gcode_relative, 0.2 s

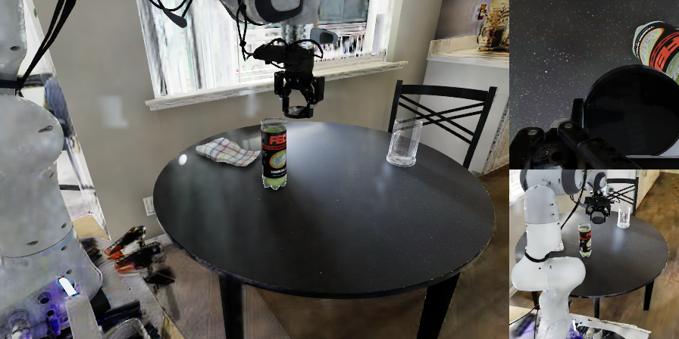R 617 -64 252, 3 2 -100, -4 100 1, 77. Camera 10 -572 490, 59 67 -46, 74 -67 -4

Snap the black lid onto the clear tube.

G91 G1 X3.3 Y38.4 Z-5.1 A-0.1 B0.1 C2.1 S36.6
